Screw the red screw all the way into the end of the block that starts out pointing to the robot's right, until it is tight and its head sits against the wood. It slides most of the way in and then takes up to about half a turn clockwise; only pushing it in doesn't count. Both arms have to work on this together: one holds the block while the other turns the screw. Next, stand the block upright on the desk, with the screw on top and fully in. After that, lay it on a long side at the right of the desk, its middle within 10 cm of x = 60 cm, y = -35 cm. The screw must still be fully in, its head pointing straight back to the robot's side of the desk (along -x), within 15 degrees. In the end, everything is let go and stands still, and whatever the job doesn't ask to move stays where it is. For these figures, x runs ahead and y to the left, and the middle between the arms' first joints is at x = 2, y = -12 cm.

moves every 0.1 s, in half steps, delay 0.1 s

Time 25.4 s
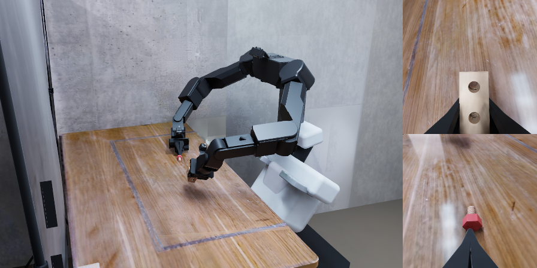C520 R473694708508546412400501491000e491623806 L489681630455567559589536528029e579623605

R504494489
R502492488
R501494492
R499496497
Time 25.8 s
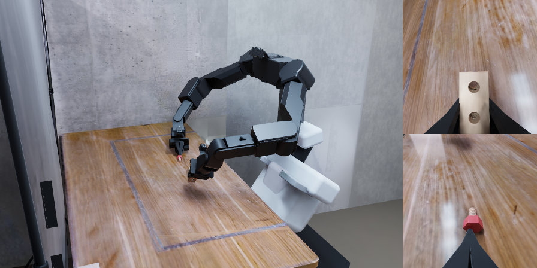C520 R474694707509546412400501490000e490623805 L489681630455567559589536528029e579623605

hold
hold
R501500498500500500540
R501500498500500500540
R503500499500500500533
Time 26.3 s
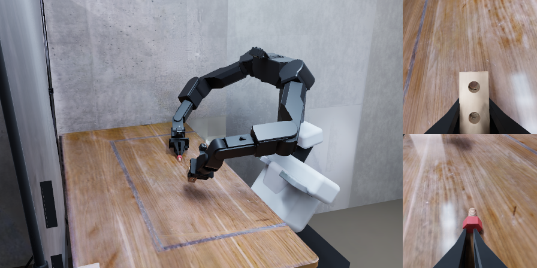C520 R474694707509546412401500490019e490622805 L489681630455567559589536528029e579623605

R501498498500500500513
R500500500
hold
hold
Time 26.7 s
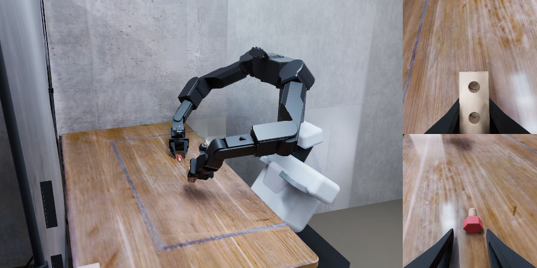C520 R474693707509546412401500490042e490623804 L489681630455567559589536528029e579623605

hold
R500500494
R500500487
R500498483500498500500
R495498490
R489500494
R491504495
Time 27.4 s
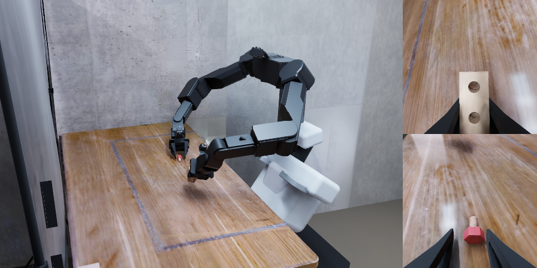C520 R474693704510546412401500489042e489623802 L489681630455567559589536528029e579623605

R494504494
R495502496
R495502502
R494502506
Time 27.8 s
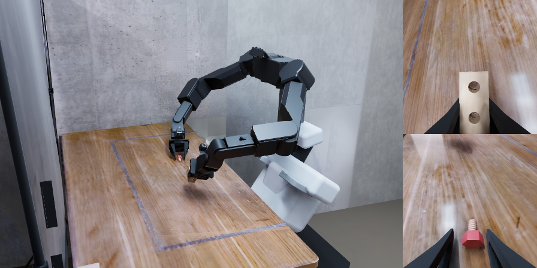C520 R474693702510546412401500489042e489623801 L489681630455567559589536528029e579623605

R494502504
R494502504
R494502504
R497502503
R497500503
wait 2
R497500501500500500489
R497500501500500500489
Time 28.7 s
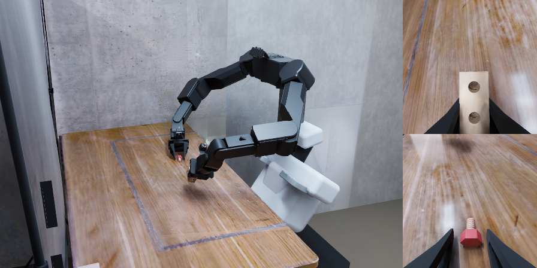C520 R473693703510546412401500489040e489623801 L489681630455567559589536528029e579623605

R497500501500500500464
R498498499500500500470
R498500499500500500477
R500500500500500500477
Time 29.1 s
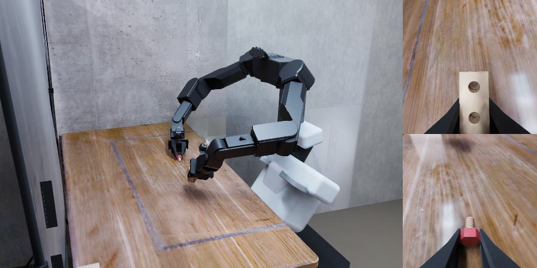C520 R473694703509547412401500490024e489622801 L489681630455567559589536528029e580624605

R500502500500500500477
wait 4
R500476500505496504490 L498492506504498508490
R499452502510492508490 L497486509508494513490
R496424501511488512490 L496484530513492517490
R492416504512488515490 L495484538512490519490
R495426502512490513490 L495484545510492519490
